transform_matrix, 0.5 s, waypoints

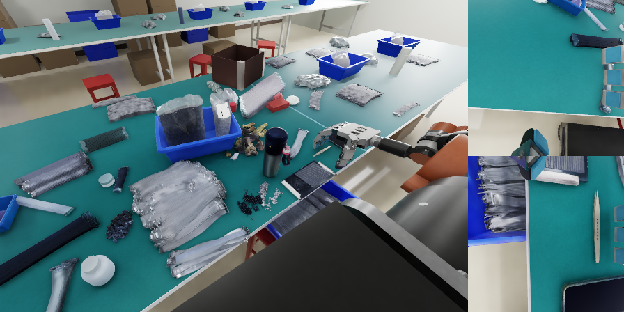R 419 -729 41, -12 7 -99, -84 53 14, 119, tips -100 -40 148, -148 -180 139, -120 -199 136, -92 -217 133. L 289 569 192, 29 18 -94, 68 -73 7, 102, tips -103 47 144, -132 167 143, -104 184 141, -73 196 139. Base. Head -32 44. Camera 119 -31 649, 61 -38 -69, -53 -85 1
right matrix: -0.533 -0.837 -0.123 0.419 -0.846 0.528 0.072 -0.729 0.005 0.142 -0.990 0.041; gripper: 0.119; thumb: -0.100 -0.040 0.148; index: -0.148 -0.180 0.139; middle: -0.120 -0.199 0.136; ring: -0.092 -0.217 0.133
left matrix: 0.668 0.683 0.295 0.289 0.663 -0.726 0.182 0.569 0.338 0.074 -0.938 0.192; gripper: 0.102; thumb: -0.103 0.047 0.144; index: -0.132 0.167 0.143; middle: -0.104 0.184 0.141; ring: -0.073 0.196 0.139
base: 0.000 0.000 0.000
head: -0.558 0.768

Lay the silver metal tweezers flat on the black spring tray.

right matrix: -0.540 -0.833 -0.122 0.419 -0.842 0.535 0.072 -0.726 0.005 0.141 -0.990 0.037; gripper: 0.121; thumb: -0.100 -0.041 0.148; middle: -0.120 -0.198 0.136; ring: -0.092 -0.216 0.134
left matrix: 0.668 0.683 0.295 0.289 0.663 -0.727 0.181 0.569 0.338 0.075 -0.938 0.192; thumb: -0.102 0.047 0.144; index: -0.131 0.166 0.143
